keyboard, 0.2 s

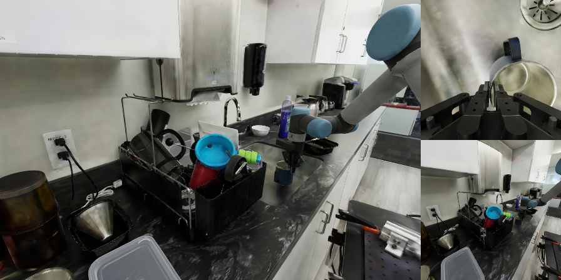R 399 476 887, 0 100 0, -45 1 89, 6. Camera 588, 0 34 94, 100 0 0

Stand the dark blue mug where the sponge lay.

> a5 r42 s7 x6
